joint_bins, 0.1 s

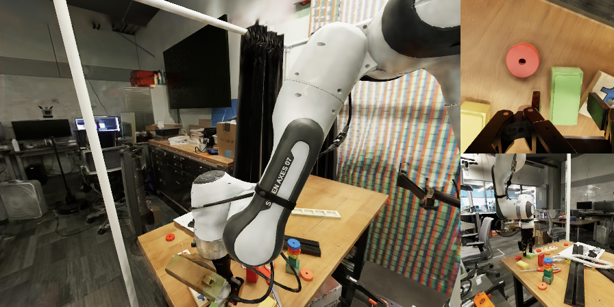R joints 12 20 17 -136 -16 154 116, 426 262 28, -1 0 -100, 96 29 -1, 51. Camera 114 478 511, 73 -64 -24, -66 -75 -3

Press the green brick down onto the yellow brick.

128 128 128 128 128 128 128 156
